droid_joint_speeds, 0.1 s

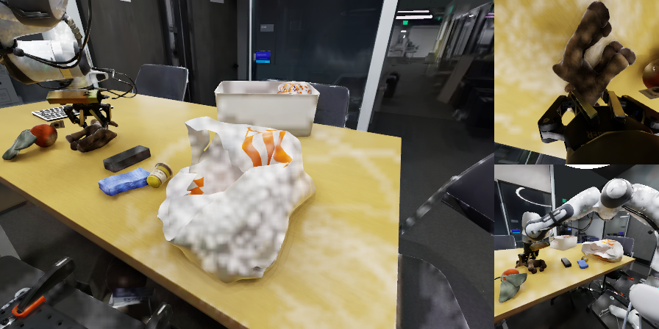R joints 30 55 18 -70 -22 134 16, 603 540 36, 17 12 -98, -60 80 0, 52. Camera 52 -302 336, 81 36 -46, 41 -91 1

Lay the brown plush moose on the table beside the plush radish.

[0.00, 0.01, 0.00, 0.02, 0.00, -0.01, -0.01, 0.86]
